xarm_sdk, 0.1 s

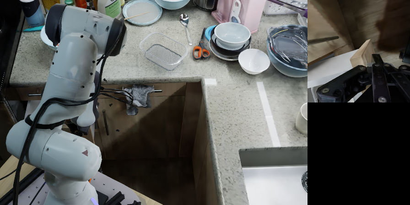R 305 198 -184, 19 -13 -97, -97 -17 -17, 0. Camera -286 -434 1137, 53 27 -81, 45 -89 0
arm.set_servo_cartesian([304.5, 198.3, -184.3, -170.2, -9.1, -81.5])
arm.set_gripper_position(0)

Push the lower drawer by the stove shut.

arm.set_servo_cartesian([357.0, 228.6, -194.7, -159.7, -5.6, -84.5])
arm.set_gripper_position(3)
